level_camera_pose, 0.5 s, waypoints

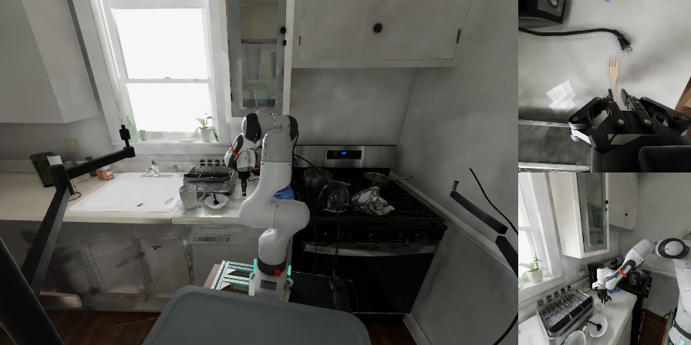R -95 660 1205, 0 100 0, 7 0 -100, 26. Camera 705, 0 39 92, 100 0 0
R476665551500600500507500400026

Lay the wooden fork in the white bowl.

R474671552500600500511500401027
